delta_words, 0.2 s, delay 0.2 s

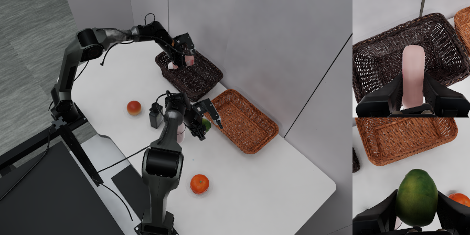R 86 955 551, 37 92 13, 38 -2 -92, 58. L 25 956 881, 43 89 15, 32 0 -95, 31. Camera 1119, 0 85 53, 100 0 0

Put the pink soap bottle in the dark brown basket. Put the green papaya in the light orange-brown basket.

R right 63 down 13 away 36 tipaway 1 ccw 1 tipright 3 close 41 L right 36 down 55 away 22 ccw 5 tipleft 1 close 31
